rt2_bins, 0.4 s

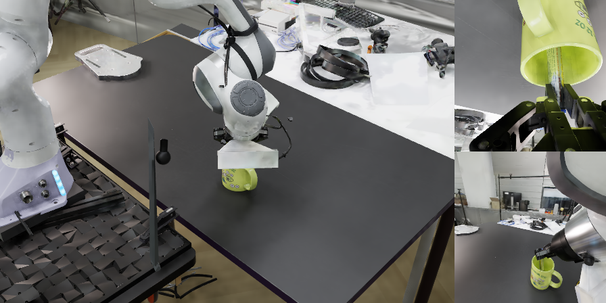R 430 -226 120, 43 48 -76, -74 67 0, 17. Camera -383 -1014 907, 57 58 -59, 72 -70 0

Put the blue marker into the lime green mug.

0 128 128 127 128 128 128 92
